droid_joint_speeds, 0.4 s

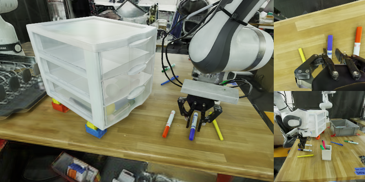R joints 27 29 -9 -134 31 155 39, 452 153 23, -13 13 -98, 76 65 -1, 27. Camera 182 519 415, 75 -39 -54, -45 -89 3

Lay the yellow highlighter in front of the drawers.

[-0.07, -0.15, -0.04, -0.03, -0.07, -0.16, -0.08, 0.55]
